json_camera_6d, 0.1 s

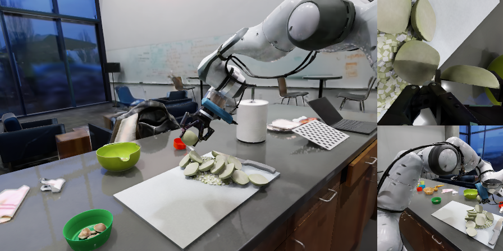R -4 62 921, -55 84 1, -81 -53 -24, 64. Camera 429, -4 -97 -26
{"arm": {"position": [-0.004, 0.062, 0.921], "rotation": [0.192, 0.142, -0.971, -0.813, -0.532, -0.238], "gripper": 0.064}}

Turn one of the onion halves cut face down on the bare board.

{"arm": {"position": [-0.018, 0.068, 0.877], "rotation": [0.111, -0.002, -0.994, -0.836, -0.541, -0.092], "gripper": 0.048}}
